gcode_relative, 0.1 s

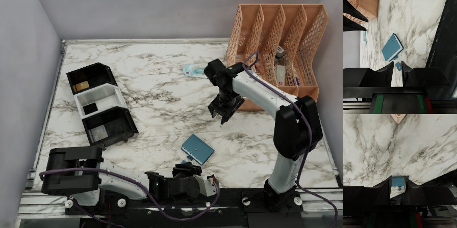R 293 -142 93, 11 -15 -98, -68 -73 3, 36. L 112 -27 53, 59 -61 -52, -75 -20 -63, 25. Camera -170 43 955, 49 0 -87, -1 -100 0

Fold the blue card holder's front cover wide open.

T1 G91 G1 X0.0 Y0.6 Z0.4 A0.0 B0.0 C0.0 S30.3
T2 G91 G1 X-1.0 Y-2.0 Z-0.6 A2.1 B-1.5 C-1.4 S24.3
